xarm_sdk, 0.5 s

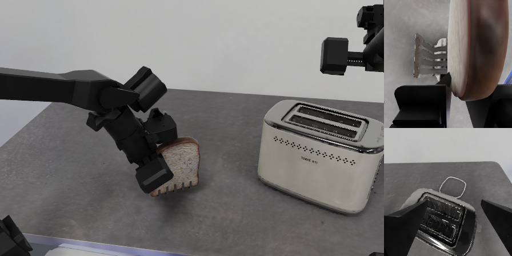R 357 -307 302, 78 -3 -63, -3 -100 0, 86. L 248 87 94, 29 -32 -90, -84 -53 -9, 9. Camera -320 -71 547, 85 13 -50, 15 -99 0
right.set_servo_cartesian([356.9, -306.7, 301.6, -179.8, -50.9, -2.1])
right.set_gripper_position(850)
left.set_servo_cartesian([248.5, 87.2, 93.8, -174.6, -25.3, -60.2])
left.set_gripper_position(90)

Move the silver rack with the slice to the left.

right.set_servo_cartesian([356.9, -306.7, 301.7, -179.8, -50.9, -2.1])
left.set_servo_cartesian([254.0, 101.2, 93.6, -173.7, -23.3, -63.4])
left.set_gripper_position(41)
